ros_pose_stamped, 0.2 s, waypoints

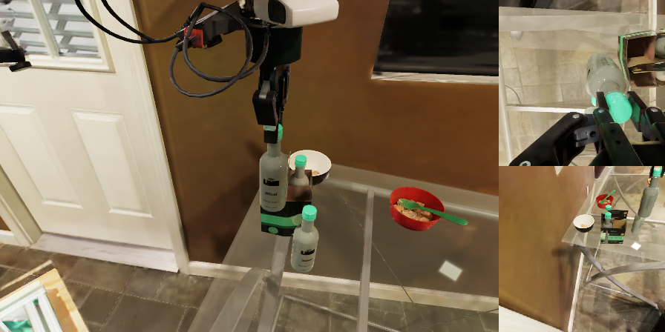R 466 -16 318, -2 -4 -100, 86 51 -4, 26. Camera 150 -310 585, 53 58 -62, 74 -68 -1
pose: {position: {x: 0.4656, y: -0.0158, z: 0.3179}, orientation: {x: 0.494, y: 0.869, z: -0.023, w: 0.001}}
gripper: {position: 0.0256}

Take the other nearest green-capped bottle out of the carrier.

pose: {position: {x: 0.4523, y: -0.0172, z: 0.2777}, orientation: {x: 0.482, y: 0.876, z: 0.002, w: -0.003}}
gripper: {position: 0.0001}
